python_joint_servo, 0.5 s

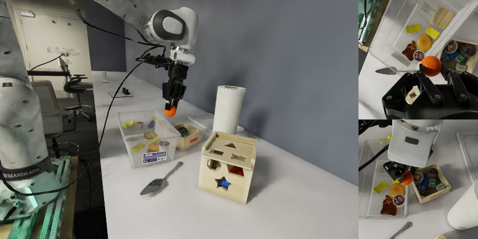R joints 18 -5 -18 -121 -4 106 59, 478 -16 189, -17 -4 -98, 82 54 -17, 44. Camera 205 -629 374, 43 84 -33, 90 -44 5
arm.servo_j([0.315, -0.094, -0.320, -2.110, -0.068, 1.853, 1.034])
arm.gripper.move(0.044)

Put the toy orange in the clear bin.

arm.servo_j([0.299, -0.207, -0.314, -2.307, -0.147, 1.845, 1.114])
arm.gripper.move(0.004)
